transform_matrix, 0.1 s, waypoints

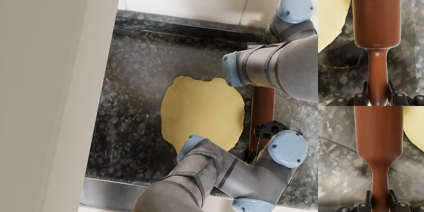R 503 -477 57, 0 0 -100, 51 86 1, 28. L 226 -316 56, 0 0 -100, -51 -86 0, 29. Camera 118 12 1336, 29 -12 -95, -39 -92 0
right matrix: -0.859 0.513 0.003 0.503 0.513 0.859 0.004 -0.477 0.000 0.005 -1.000 0.057; gripper: 0.028
left matrix: 0.863 -0.505 -0.003 0.226 -0.505 -0.863 0.003 -0.316 -0.004 -0.001 -1.000 0.056; gripper: 0.029

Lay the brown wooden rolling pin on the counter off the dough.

right matrix: -0.860 0.510 0.000 0.487 0.510 0.860 0.000 -0.503 0.000 0.000 -1.000 0.056; gripper: 0.000
left matrix: 0.864 -0.504 -0.001 0.211 -0.504 -0.864 0.008 -0.341 -0.005 -0.006 -1.000 0.054; gripper: 0.001
